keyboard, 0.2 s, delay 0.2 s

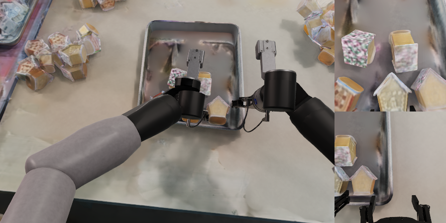R 233 751 440, 4 92 38, 99 0 -12, 69. L 69 834 455, 9 94 32, 98 -4 -17, 68. Camera 874, 0 87 49, 100 0 0

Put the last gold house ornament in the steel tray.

L> a22 r39 s9 z2
